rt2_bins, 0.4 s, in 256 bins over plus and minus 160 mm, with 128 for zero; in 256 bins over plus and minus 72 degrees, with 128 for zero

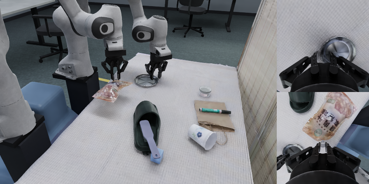R 274 130 101, 5 -7 -100, -86 -51 0, 18. L 432 337 24, 0 0 -100, -73 -69 0, 40. Camera 657 -711 607, -25 80 -55, 95 31 1

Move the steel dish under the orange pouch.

0 128 128 128 128 128 128 254 128 128 128 128 128 128 136
